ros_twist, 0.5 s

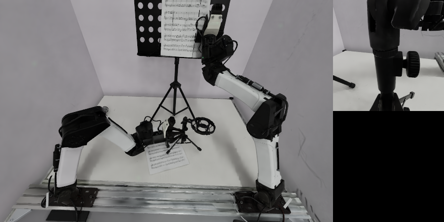R 499 -158 598, 75 -1 66, 1 100 0, 9. L 249 -71 157, 26 -97 0, -97 -26 0, 13. Camera -178 1 665, 76 1 -65, 3 -100 1

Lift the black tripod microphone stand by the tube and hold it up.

right_twist: {linear: {x: -0.001, y: -0.001, z: 0.002}, angular: {x: 0.00, y: 0.00, z: -0.02}}
right_gripper: {position: 0.023}
left_twist: {linear: {x: 0.000, y: 0.000, z: 0.000}, angular: {x: 0.00, y: 0.00, z: 0.00}}
left_gripper: {position: 0.000}
